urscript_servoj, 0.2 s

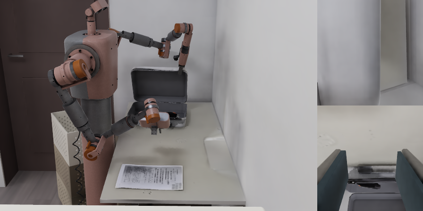R joints 111 -101 -83 -106 35 121 108, 334 -108 135, 2 67 -74, -100 3 0, 32. L joints -158 -59 149 -104 -76 136 113, 423 434 317, -19 35 -92, 3 93 35, 78. Camera 518 -1776 879, -10 93 -34, 99 10 0
servoj([1.9335, -1.7695, -1.4425, -1.8504, 0.6031, 2.1201, 1.8849]) # right
rq_move(150) # right
servoj([-2.7520, -1.0352, 2.6082, -1.8166, -1.3344, 2.3654, 1.9780]) # left
rq_move(0) # left

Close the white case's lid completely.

rq_move(151) # right
servoj([-2.7392, -1.0591, 2.6246, -1.8205, -1.3109, 2.3692, 1.9538]) # left
